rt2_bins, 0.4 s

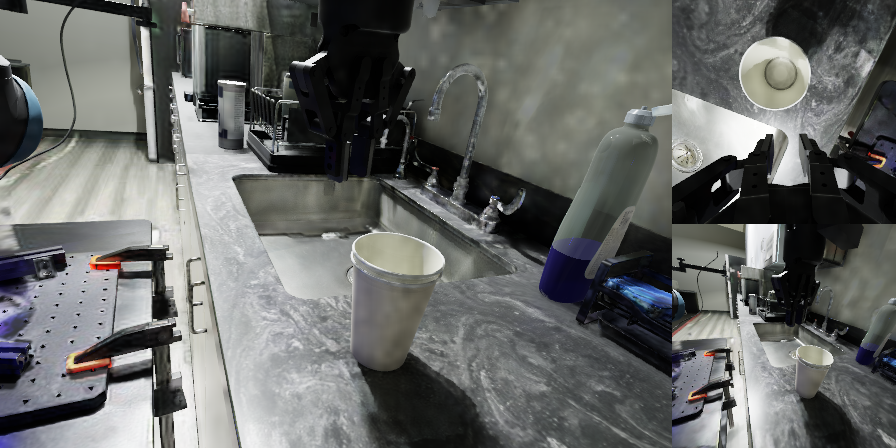R 465 -201 192, 5 2 -100, -94 -33 -6, 24. Camera 297 -518 274, 42 82 -39, 91 -41 12

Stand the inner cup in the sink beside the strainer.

0 125 102 111 131 116 84 184
